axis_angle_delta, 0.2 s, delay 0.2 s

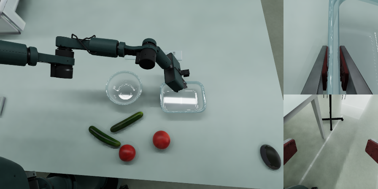R 319 -413 106, 78 1 -62, -1 -100 -2, 86. L 689 159 43, 41 -44 -80, -40 -87 28, 9. Camera 427 -43 762, 9 32 -94, 91 -42 -6

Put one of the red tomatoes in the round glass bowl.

right rotation: -0.56 -0.81 -0.17 0.1
left position: 0.1 -0.2 0.2; rotation: -0.85 -0.28 0.45 0.5; gripper: 3.0
